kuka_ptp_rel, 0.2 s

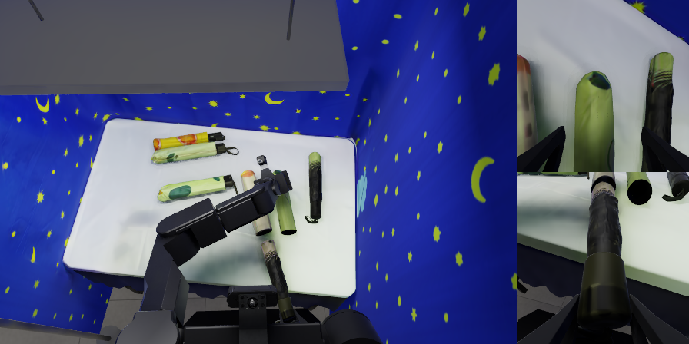R joints 54 15 27 -118 6 -18 -3, 111 -112 34, 88 21 -41, 24 -97 0, 43. L joints 55 0 -71 75 102 66 -12, 537 -94 98, 56 -28 -78, 12 -91 41, 69. Camera -7 2 1287, 44 -3 -90, -3 -100 1

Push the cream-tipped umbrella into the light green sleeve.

R: GRIP(0.0)
L: PTP_REL {A1 0.18, A2 1.01, A3 -0.57, A4 -1.23, A5 -0.73, A6 -0.02, A7 0.41}
L: GRIP(70.2)
